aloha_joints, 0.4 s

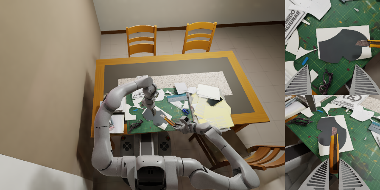R joints -139 -70 45 -138 56 -53 24, 374 -232 84, 40 45 -80, 73 -68 -2, 25. L joints -24 6 118 -68 -156 70 38, 482 -13 136, 1 0 -100, -65 -76 -1, 118. Camera -114 38 1359, 52 0 -85, 0 -100 0
[-0.420, 0.108, 2.054, -1.180, -2.729, 1.225, 0.661, 0.99, -2.425, -1.216, 0.788, -2.417, 0.975, -0.922, 0.417, 0.21]

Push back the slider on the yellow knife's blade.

[-0.392, -0.012, 2.117, -1.101, -2.760, 1.173, 0.615, 1.00, -2.248, -1.388, 0.603, -2.493, 1.257, -0.920, 0.109, 0.00]
